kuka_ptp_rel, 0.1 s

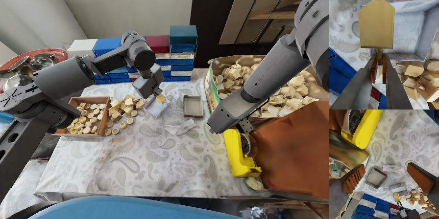R joints 49 81 -87 -64 -95 40, 383 -135 200, -1 0 -100, -64 77 1, 68. L joints -27 93 -50 -90 84 69, 576 130 76, 13 -8 -99, -84 53 -15, 7. Base. Head 7 60. Camera 227 9 541, 49 11 -87, 13 -99 -5

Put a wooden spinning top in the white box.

L: PTP_REL {A1 0.57, A2 0.54, A3 1.18, A4 0.51, A5 -0.29, A6 0.31}
L: GRIP(2.3)
